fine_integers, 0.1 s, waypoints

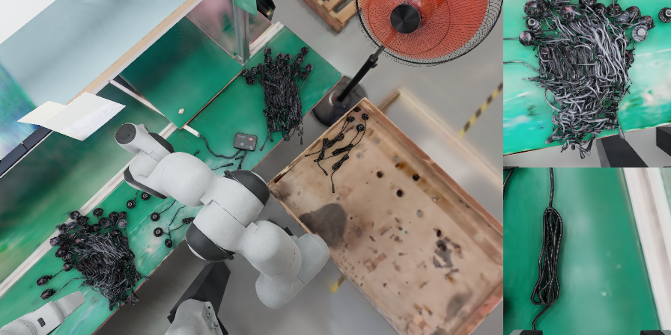R 630 -56 252, 1 1 -100, 100 -5 1, 53. L 307 397 453, 4 -3 -100, 0 -100 3, 78. Camera 226 -239 1246, 13 -10 -99, -59 -81 0
62975,-5600,25226,-22761,-21588,-226,5324,30728,39710,45297,31122,82,590,7789

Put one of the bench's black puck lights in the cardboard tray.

59268,-4275,25943,-22666,-21691,-11,5368,30711,39680,45235,31131,44,502,7800
